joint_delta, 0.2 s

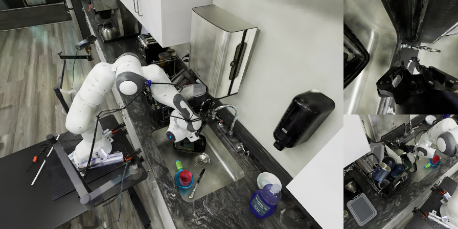R joints -28 38 3 -119 134 127 -85, 673 -173 217, 92 22 -31, 26 23 94, 43. Camera 8 -813 1172, 37 59 -71, 85 -53 0

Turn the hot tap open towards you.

R496531497537554472540499
